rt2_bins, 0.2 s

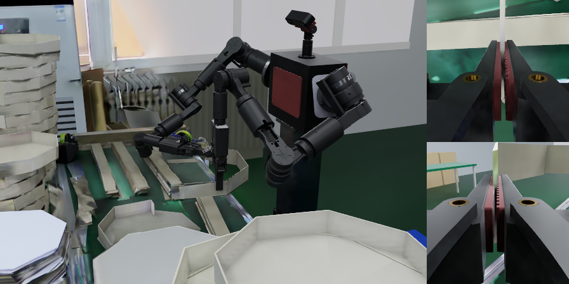R 338 -18 214, -62 78 0, 78 62 -1, 2. L 418 306 230, 1 -1 -100, -16 -99 0, 2. Camera 938 1678 920, -32 -88 -34, -94 34 0

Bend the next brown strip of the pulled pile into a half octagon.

0 128 127 128 128 128 129 255 127 128 128 128 128 125 255
